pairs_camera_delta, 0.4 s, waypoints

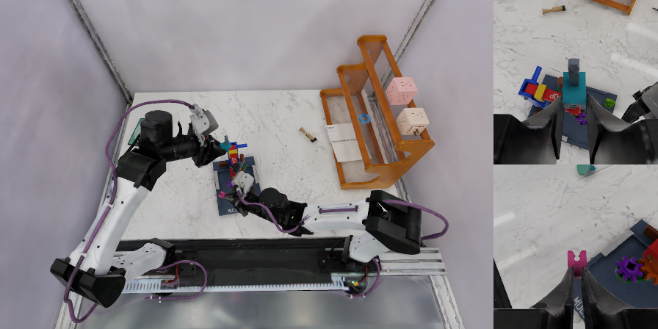R -60 102 868, -85 -32 43, 50 -76 42, 7. L -73 -47 752, 83 -22 51, 46 78 -42, 20. Camera 953, -1 -50 -87

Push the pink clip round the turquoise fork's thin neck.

R: position x=+57 y=-9 z=+18 rotation rx=-1.3 ry=+4.7 rz=+0.6 grip=-7 | L: position x=+0 y=+0 z=+0 rotation rx=+0.0 ry=-0.1 rz=-0.1 grip=-20
